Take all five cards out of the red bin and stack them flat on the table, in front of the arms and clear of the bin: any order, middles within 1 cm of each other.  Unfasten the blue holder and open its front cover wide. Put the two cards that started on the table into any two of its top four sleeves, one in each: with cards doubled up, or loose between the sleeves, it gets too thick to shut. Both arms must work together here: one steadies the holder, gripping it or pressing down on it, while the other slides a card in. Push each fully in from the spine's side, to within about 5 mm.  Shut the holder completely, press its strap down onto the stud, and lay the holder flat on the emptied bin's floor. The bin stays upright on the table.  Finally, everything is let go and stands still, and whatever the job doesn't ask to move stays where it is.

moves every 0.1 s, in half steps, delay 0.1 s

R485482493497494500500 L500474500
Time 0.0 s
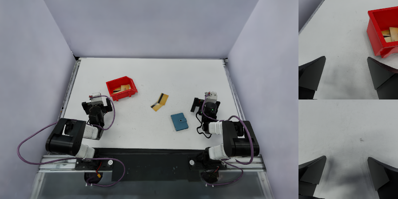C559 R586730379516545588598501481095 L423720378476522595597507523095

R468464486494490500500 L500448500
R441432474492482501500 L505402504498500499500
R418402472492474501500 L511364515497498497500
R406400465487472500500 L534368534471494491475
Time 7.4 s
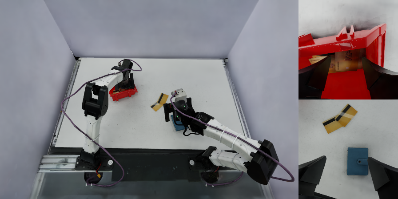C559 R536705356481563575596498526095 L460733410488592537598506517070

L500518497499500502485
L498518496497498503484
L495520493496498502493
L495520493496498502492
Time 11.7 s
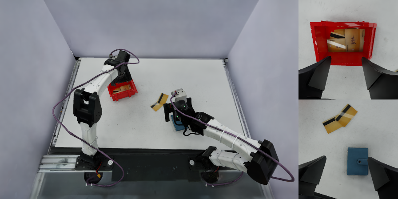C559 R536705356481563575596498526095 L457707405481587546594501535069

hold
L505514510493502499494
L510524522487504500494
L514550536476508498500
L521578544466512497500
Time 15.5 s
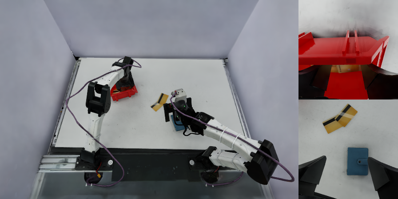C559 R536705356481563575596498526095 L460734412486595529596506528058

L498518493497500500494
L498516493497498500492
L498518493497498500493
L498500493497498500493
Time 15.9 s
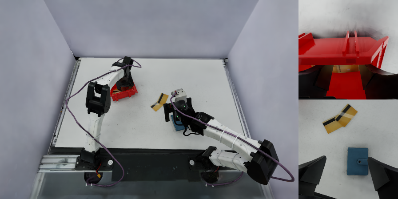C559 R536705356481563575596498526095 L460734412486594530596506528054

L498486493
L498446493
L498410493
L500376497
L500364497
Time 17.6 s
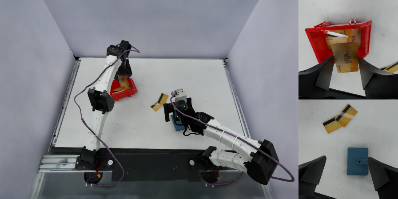C559 R536705356481563575596498526095 L460705411485595529596506528054

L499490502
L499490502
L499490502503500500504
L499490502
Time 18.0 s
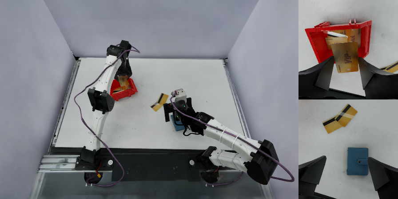C559 R536705356481563575596498526095 L460705411485595529596506528054

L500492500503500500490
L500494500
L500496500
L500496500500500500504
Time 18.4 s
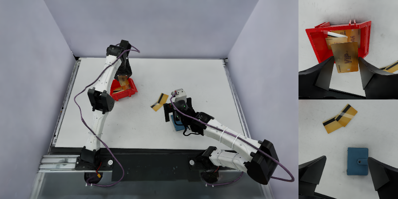C559 R536705356481563575596498526095 L460704411486594530596506528054

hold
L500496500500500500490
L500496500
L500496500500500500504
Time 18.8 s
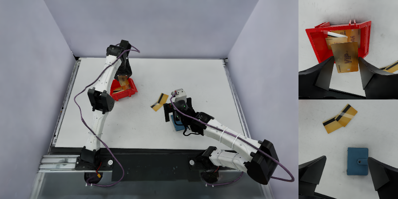C559 R536705356481563575596498526095 L460704411486594530596506528054

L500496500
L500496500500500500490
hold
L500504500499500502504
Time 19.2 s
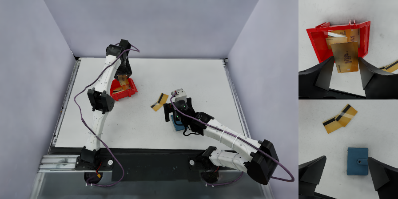C559 R536705356481563575596498526095 L460703411486594531596505528054

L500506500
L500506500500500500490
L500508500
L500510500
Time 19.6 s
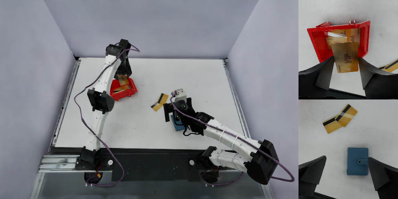C559 R536705356481563575596498526095 L460702411486594531596505528054

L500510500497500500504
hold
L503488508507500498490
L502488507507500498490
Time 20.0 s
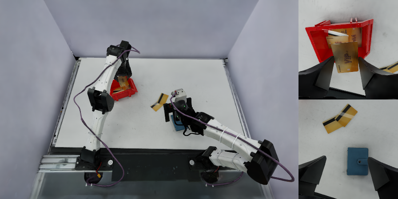C559 R536705356481563575596498526095 L459705410485595528596507528054

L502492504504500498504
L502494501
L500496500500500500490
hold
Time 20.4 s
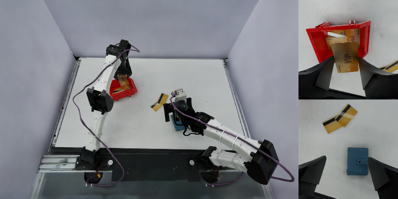C559 R536705356481563575596498526095 L460703411486594531596505528054

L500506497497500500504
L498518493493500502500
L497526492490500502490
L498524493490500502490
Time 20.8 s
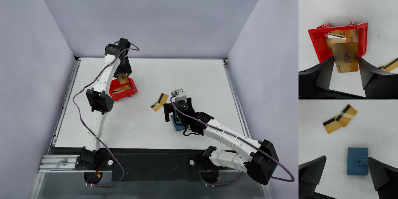C559 R536705356481563575596498526095 L460700412487593534596503528054

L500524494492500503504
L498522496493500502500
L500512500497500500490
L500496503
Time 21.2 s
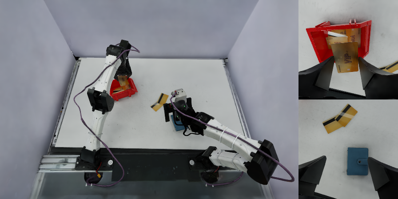C559 R536705356481563575596498526095 L460704411486594529596506528054

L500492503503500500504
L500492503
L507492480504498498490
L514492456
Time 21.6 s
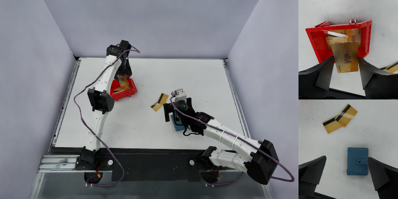C559 R536705356481563575596498526095 L460705410485595529596507528054

L528486418507494495504
L549452418525492490500
L564450410529490488490
L567462402526488488490
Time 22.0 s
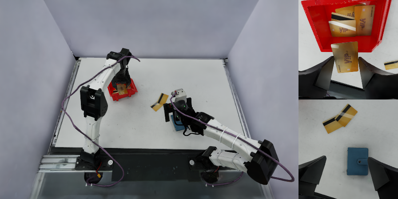C559 R536705356481563575596498526095 L460707394484596521595510528054

L557504409521486491504
L544540414516482493500
L530580447514482493490
L521604478515482492490
